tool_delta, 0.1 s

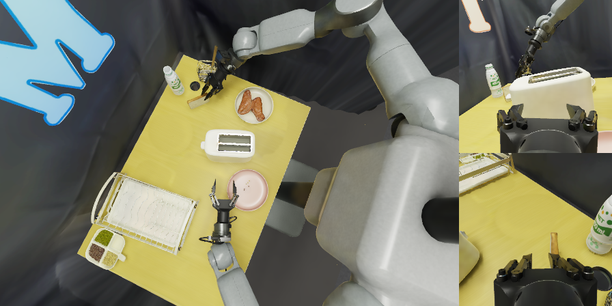R -126 829 408, -60 70 -38, -50 4 87, 31. L -22 792 -5, 3 20 98, 98 19 -7, 80. Camera 953, 0 99 15, 100 0 0

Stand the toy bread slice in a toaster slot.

R502505501498499501501 L503499498500500500499
